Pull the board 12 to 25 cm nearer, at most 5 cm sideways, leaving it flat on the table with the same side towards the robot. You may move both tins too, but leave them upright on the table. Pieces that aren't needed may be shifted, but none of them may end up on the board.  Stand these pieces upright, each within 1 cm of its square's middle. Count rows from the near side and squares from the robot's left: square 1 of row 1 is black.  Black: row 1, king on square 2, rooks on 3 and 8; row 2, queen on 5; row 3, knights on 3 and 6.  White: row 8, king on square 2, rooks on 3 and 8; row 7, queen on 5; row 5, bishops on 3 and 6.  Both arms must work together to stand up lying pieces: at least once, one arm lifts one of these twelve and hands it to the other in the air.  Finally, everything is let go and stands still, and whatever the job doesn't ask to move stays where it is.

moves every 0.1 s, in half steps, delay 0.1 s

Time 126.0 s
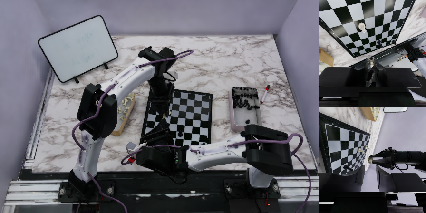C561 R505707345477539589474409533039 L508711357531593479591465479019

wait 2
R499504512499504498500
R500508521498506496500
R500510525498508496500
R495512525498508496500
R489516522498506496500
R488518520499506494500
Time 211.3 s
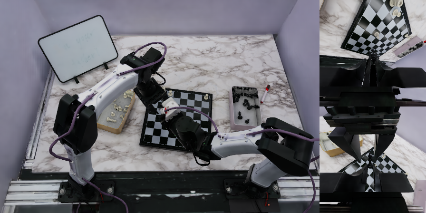C561 R507710360450524583580475555019 L503706361526596506579476556038

L512502510
L508496507
L505494504
L502496504
hold
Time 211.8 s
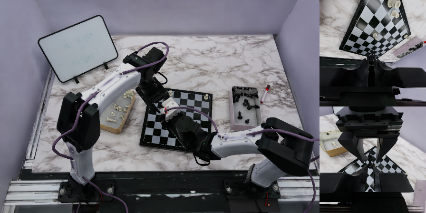C561 R507710360450524583580475555019 L504707363526596506579475556038

hold
hold
L499500498498500501462
L499500498498500501462
L499500498498500501476
L500500500498500501488
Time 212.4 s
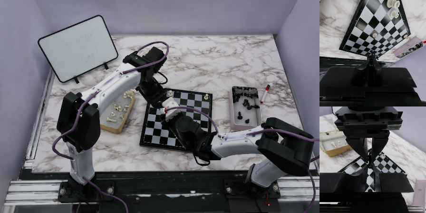C561 R507710360451524584580475554019 L504707363526596506580475555012

L500500500500500500488
L500500500500500500488
hold
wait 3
R499500498500500500514
R499500498500500500512
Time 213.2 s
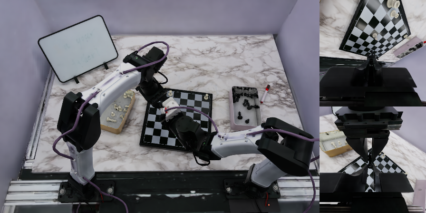C561 R507710360451524584580475554019 L504707363526596506580475555012

R500500500500500500511
hold
hold
R504502500
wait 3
R503502501
hold
R515498481
R525492462
R543490448497504499500
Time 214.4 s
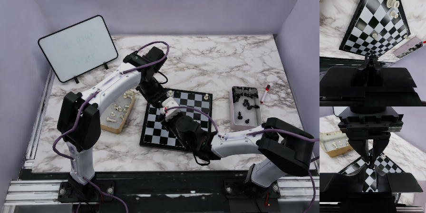C561 R507708359449523583580476555031 L504707363526596506580475555012

R557494440493506499500
R581510457483518498500 L494506489504498507490
R598526471475526495500 L491512478510496515490
R593538482474528493500 L488514477514496518490
R600548488468530490500 L482512471521492523490
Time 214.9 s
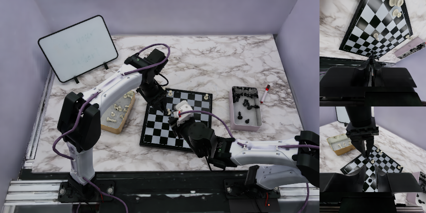C561 R517700351452523585584484552031 L505710359522597505581479555012

R608558490465532489500 L476506476530490527490
R598556493467530488500 L473506483529488525490
R601550498466534491500 L472508481532488531490
R602552500463534490500 L467514481534486534490
R583544503468530492500 L468514487529486530490
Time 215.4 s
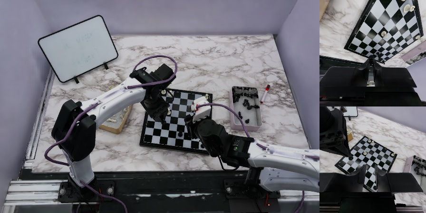C561 R532704350465537586591491540031 L503712353509598517582483554012

R577532509469530496500 L466514482533486532490
R573528513466528500500 L460514485537484535490
R557524513470522500500 L464508492531486529490
R562524515469524501500 L466510487531488529490
R560526515465524503500 L462512488532486531490
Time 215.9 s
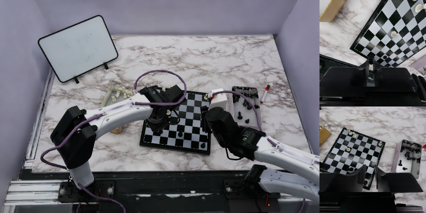C561 R548708354484551584598495522031 L501717345492595530583490554012

R572528525462530505500 L466524484528490528490
R579532530459534504500 L478528484523496522490
R575538526455532506500 L479520500517498516490
R572538525455532506500 L479510511515496510490
R571536528456532507500 L483502516514496509490
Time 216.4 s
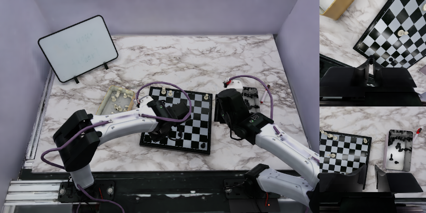C561 R563711362501567575600500499031 L499722341483591538583493555012

R569534527456530507500 L482502514511498508490
R544528515467520506500 L482500512509498509490
R540526511470518507500 L481500510507498510490
R536524508472518506500 L484498508507498510490
R542522514472520506500 L488498507506500506490
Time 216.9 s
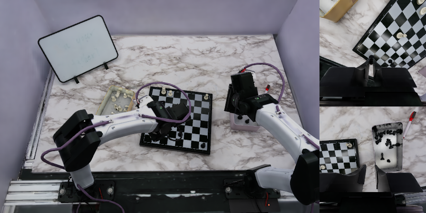C561 R576714368511580559598501480031 L499722342482589541583491556012

R532522508478516505500 L490500503503500505490
R523522501480512504500 L493502499
R520518499480510504500 L496500497
R522516504481512503500 L498502496
R522516504483512502500 L498502496
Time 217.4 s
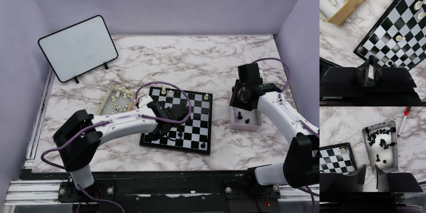C561 R582715371515586549595501470031 L498722343479588543582492556012

R518518500484510504500
R517516498484510504500
R516516500484510504500
R516516500484510504500
R511516499486508503500
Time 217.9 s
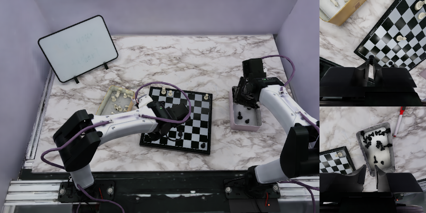C561 R586716373516588544594500465031 L497722343479588543582492556012

R506516494489506501500
R502514492489504501500
R502512492491502500500
R502512492491502500500
R501512493492502502500
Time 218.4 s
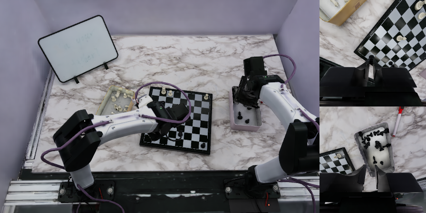C561 R587717373516589542593500464031 L497722343479588543582492556012

R502512495494502501500
R503508496
hold
hold
hold
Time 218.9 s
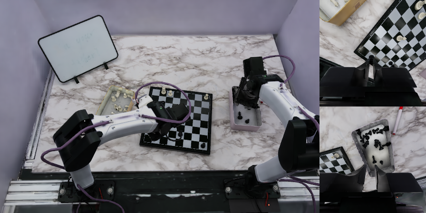C561 R587718372517590539593499463031 L497722343479588543582492556012

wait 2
R504492512499500498500 L503504496
R509486522498502496500 L505510493497502504490
R523482547496502493507 L505512493
R535484561493502488507 L505516493497502504490
R539490556492502486506 L504510495
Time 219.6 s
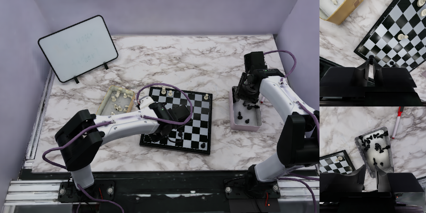C561 R588716378517590539592499462034 L498723342478588542583494555012

R540506549492500484500 L504508498498500501490
R539516536492500484500 L504508498
R537520532492498484500 L502510499497500504490
R534518530493498483500 L504508498
R526510520497498486500 L504506500
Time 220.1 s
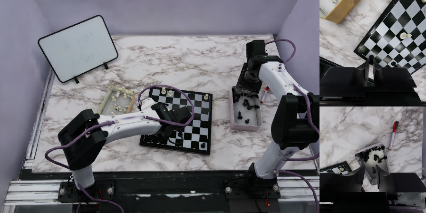C561 R593717388522591535591494460037 L498725341477588542584497554012

R523510508498500488500 L504504500
R523512501500500491500 L503502501
R523514501500500491500 L503504501498500501490
R523520501500500491500 L503506501
R518524500500500491500 L503508501
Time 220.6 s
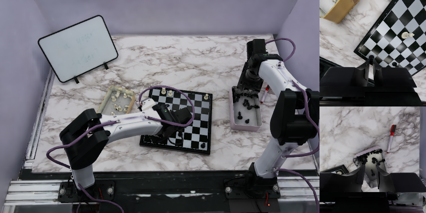C561 R596719390524591534591491459037 L498726341476588541584498554012

R514524497500500491500 L502508499498500501490
R513522495498500492500 L502510499497500504490
R514520492498500492500 L502510499
R511518492496498493500 L503508501
R511516492496498493500 L503502501
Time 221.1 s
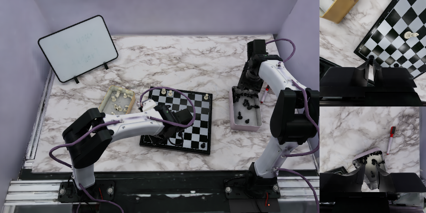C561 R597720391525590535590491458037 L497728341474588540584500554012

R511516492496498493500 L503504501
R510516493497500495500 L503502501
R508510494 L503502501
R504504498 L503502501
L503502501
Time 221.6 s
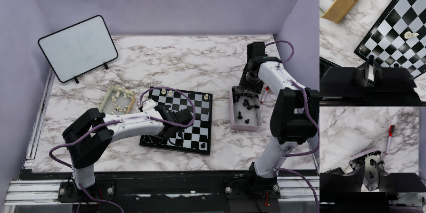C561 R598722390527590533590488459037 L497728341474588540584500554012

L503502501
L503502501
hold
L503502501
R499512498496500500500 L503502501501500497514
R503526496491500500500 L503502501501500497510
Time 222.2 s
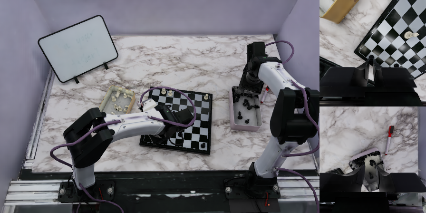C561 R598722390527590534590488459037 L497728341473588540584501554013

R504540495488500499500 L503502501501500497512
R505548493487502500500
R508542494487502500500 L501484502503500494500
R508536494489502501500 L501470502506500490500
R506532494491502500500 L500454500508500485500
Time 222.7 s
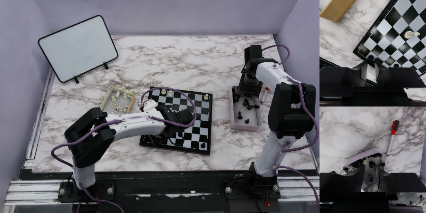C561 R599729389528592526590485459037 L498729341474588539584501554024

R504526495491502500500 L498438501510500481500
R503516496 L498444501510500481500
R504512498 L498448501509500484500
R502506499 L496458500507500487500
R503504501 L496462500508500489500
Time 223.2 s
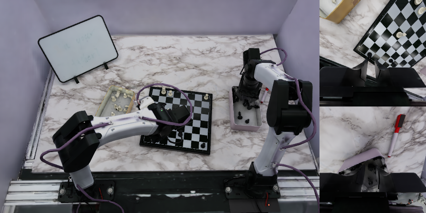C561 R599734388528594522590483459037 L499721341481588543584491554024

R502506499498500501500 L495462498508500489500
R503508496 L495462498508500489500
R503510496496500500500 L495464498506500490500
R503510496 L495466498506500490500
R502510495 L495468498506500490500
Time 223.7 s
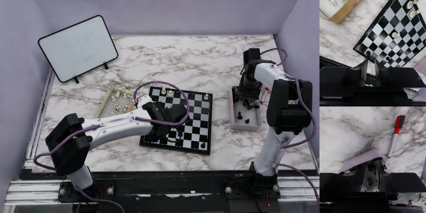C561 R600735388528594522590483459037 L499717341486588546583485554024

R502506495 L495470498505500493500
R500506496 L492476498503500494500
R500506496 L492484498
R500506496 L492484498
R502506495 L492486498
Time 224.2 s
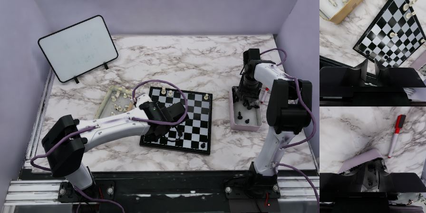C561 R600735388528594522590483459037 L499715341488588547583483553024

R502506495496502500463 L492486498
R503506496496502500463 L495486498
R501504497496502500476 L496492500
R501504497496500502484
R501502497496500502484 L497504499
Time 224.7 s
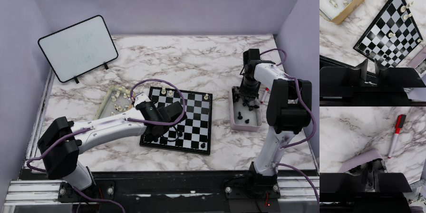C561 R600735388528594521590482460017 L499712341490587548582480553024

R501502497496500502484 L497504499
R500504496
R500504496
R499502498
R501504497
R501504497
R501502497
R501504497
R499504498
R498484496503500501490 L499486503506500486505
R498464496507500501490 L500472504514502470505
R497434495516500500490 L502456508518504457509
R494406494525500500490 L517436516522506443506
R495404496525500500490 L525446521518504452500
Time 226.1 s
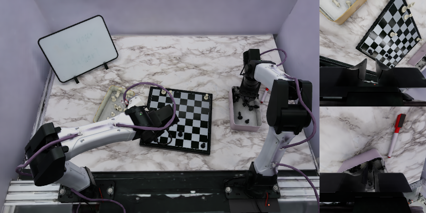C561 R600734387528593522590483459017 L495711339498586551581471551032

R480394497527500504490 L529452521519506454500
R466402491520500508490 L530454518518506452500
R466430487513500507490 L525464514515506460500
R441444479501502515490 L526452515517504459500
R418452478495504521490 L532448517517506459500
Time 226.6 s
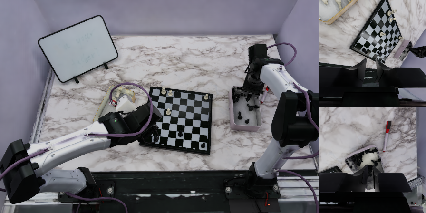C561 R598721386528591532590488457017 L495704340520578559571447546034

R399454472488506529490 L527452517516506458500
R415456482493504524490 L525458516513504466500
R414466475489506526490 L529462521514506467500
R411474468483508527490 L533468523513506468500
R395474465480508531490 L530476527513506468500
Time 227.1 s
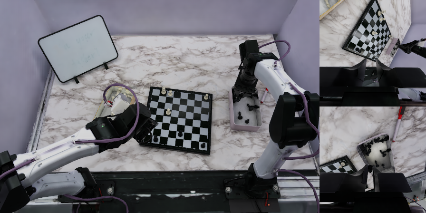C561 R585717382518595524590494456017 L495701342532571562563435542034

R413474474485506526490 L528472523513504473500
R413474469483508527490 L537476530513504477500
R410474466481510528490 L543488538510504481500
R395472465478510532490 L543504547508504485500
R412474470485506526490 L537508539505504488500
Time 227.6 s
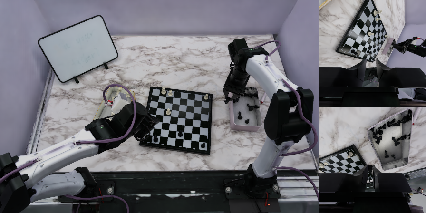C561 R572716378508599515589500454017 L497702345537567564558429540034

R411472466483508527490 L532496526508504489500
R411472464481510528490 L529478516509504486500
R394470463478510532490 L525474514509504486500
R411474468483506527490 L520478512508502489500
R410472466481506528490 L521480509506504490500
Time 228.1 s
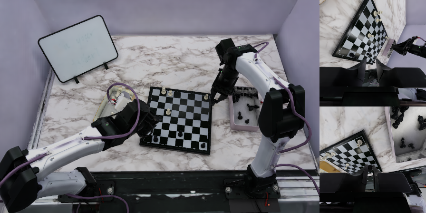C561 R557715374495600505587507452017 L499705348538567564558429540034

R409470465479508529490 L516484509507502492500
R396468462477510533490 L513488507503502494500
R411472466480508526490 L509494504
R410472462478508527490 L504498503
R408470463477508530490
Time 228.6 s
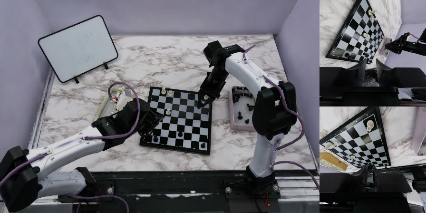C561 R543715369482598494584512448017 L502703349542564565555425537034

R393468461475508534490
R411468466479506529490
R410468466479508529490
R405468467477510530490
R396468467478510532490
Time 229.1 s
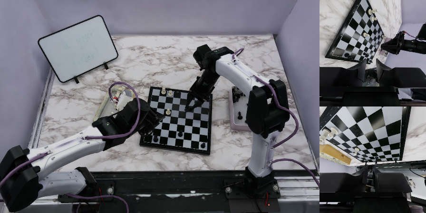C561 R530715364470594484581516444017 L502703349542564565555426537034

R407470470481506528490
R415468477483506527490
R425466483485508526490
R431466485486508525490
R434466483488506524490
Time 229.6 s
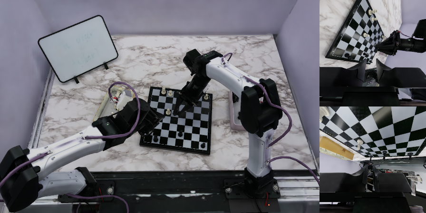C561 R519716360462589476578517440017 L501703349542564565555426537034

R441466484489504522490
R449470484490504519490
R453472484489502517490
R456472485491502516490
R455470483491502516490
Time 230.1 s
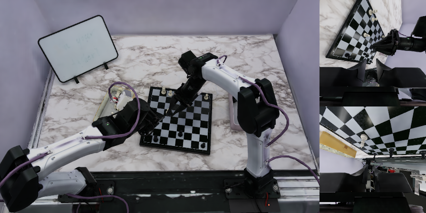C561 R513715359456586474576520438017 L501703349542564565556426538034

R456468485492502518490
R461468487492502515490
R468470487492502515490 L503496501
R476472488493500513490
R477472487493500513490
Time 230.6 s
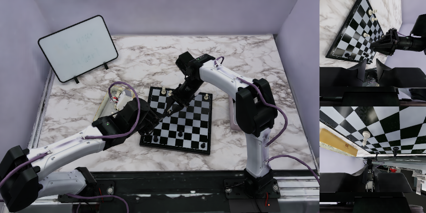C561 R510715358453584473574521437017 L501703349542564565556426538034

R479472486494500510490
R479474486494500510490
R482476487496500509490
R486478491497500506490
R492482498
